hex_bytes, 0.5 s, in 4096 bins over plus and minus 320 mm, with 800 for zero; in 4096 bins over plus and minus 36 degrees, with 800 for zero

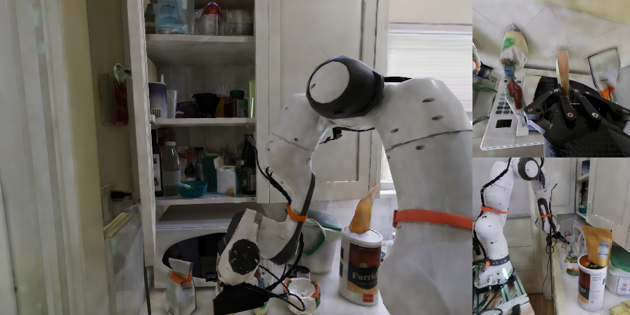R -48 482 725, -18 64 75, -97 0 -24, 16. Camera 598, 0 10 99, 100 1 0

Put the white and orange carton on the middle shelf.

7FA8017FC800800800FFD
